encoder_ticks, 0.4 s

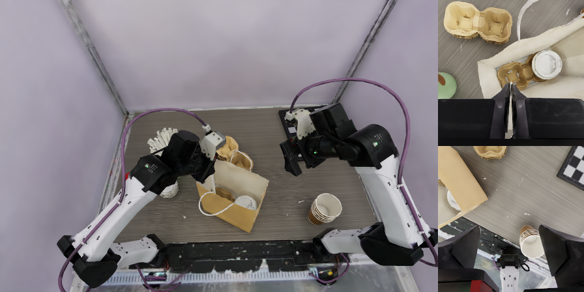R joints 29 77 110 -89 -1 -3, 211 -184 337, 49 30 -82, 53 -85 0, 86. L joints -42 68 81 -54 8 3, 215 82 287, 46 -61 -65, -76 -64 6, 4. Camera -138 49 940, 56 1 -83, -2 -100 -3
2376,2922,3303,1038,2033,2018,86,1572,2822,2970,1434,2141,2081,4

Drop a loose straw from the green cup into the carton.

2376,2922,3303,1038,2033,2018,87,1565,2800,2919,1477,2126,2071,1
